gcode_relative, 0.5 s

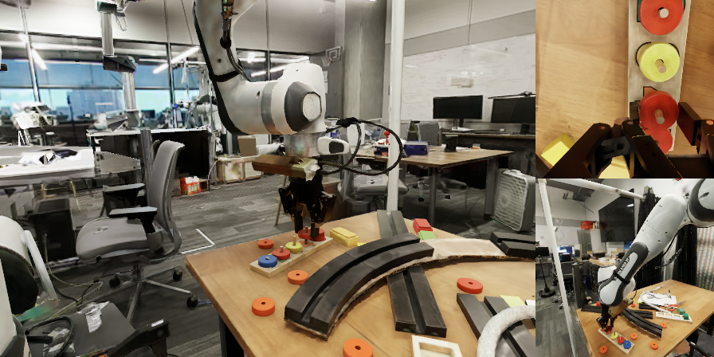R 558 167 44, 1 0 -100, -11 99 0, 36. Camera 68 -301 305, 62 76 -21, 77 -64 -2

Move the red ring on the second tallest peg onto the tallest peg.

G91 G1 X6.5 Y0.5 Z25.9 A0.0 B0.0 C0.0 S0.3
